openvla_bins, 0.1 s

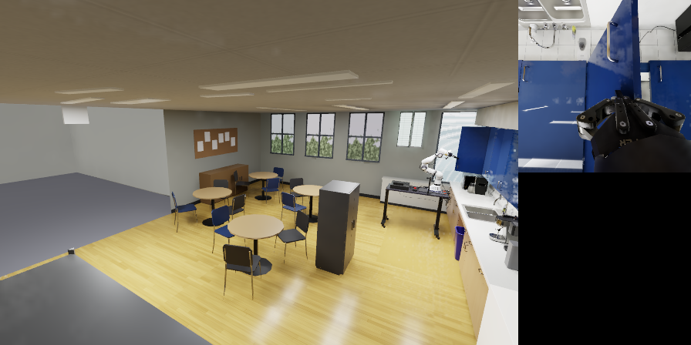R 3736 -261 4651, 74 53 -42, 56 -14 81, 0. Camera 1535, 0 -98 -21

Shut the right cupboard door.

137 127 132 128 127 128 1
